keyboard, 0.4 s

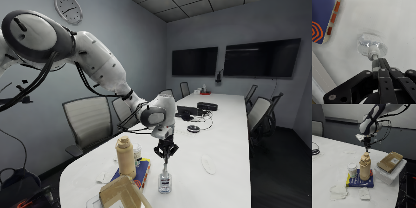R 46 458 549, 1 100 0, 97 0 23, 0. Camera 653, 0 27 96, 100 1 0

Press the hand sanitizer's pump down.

> a4 f8 s4
